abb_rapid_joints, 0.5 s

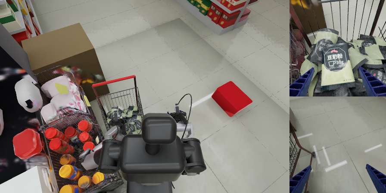R joints 2 -9 0 -120 -13 57 -94, 434 -231 211, 79 10 -60, 13 -99 1, 103. L joints -4 41 -35 -109 -19 54 20, 405 274 139, 77 14 -63, 15 -99 -2, 85. Camera -167 39 1485, 51 -1 -86, -1 -100 0
T_ROB_R: MoveAbsJ [2.3,-9.0,0.5,-119.8,-12.6,56.9,-94.4], vmax, fine, tool0;
T_ROB_R: g_MoveTo 103.4;
T_ROB_L: MoveAbsJ [-3.6,41.2,-35.4,-109.0,-18.7,54.4,19.6], vmax, fine, tool0;
T_ROB_L: g_MoveTo 85.5;

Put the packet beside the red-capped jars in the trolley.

T_ROB_L: MoveAbsJ [10.6,48.4,-25.0,-132.4,-10.9,67.9,15.0], vmax, fine, tool0;
T_ROB_L: g_MoveTo 93.7;
